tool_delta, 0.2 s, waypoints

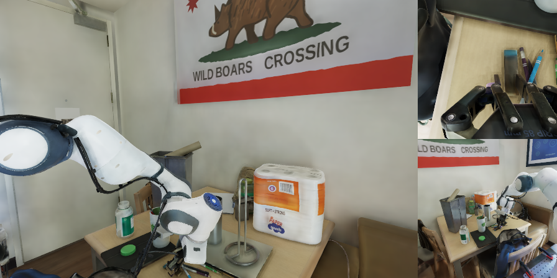R -133 548 687, -41 86 29, 56 -2 83, 32. Camera 569, 0 11 99, 100 2 0

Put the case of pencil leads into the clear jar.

R501500491503500499501
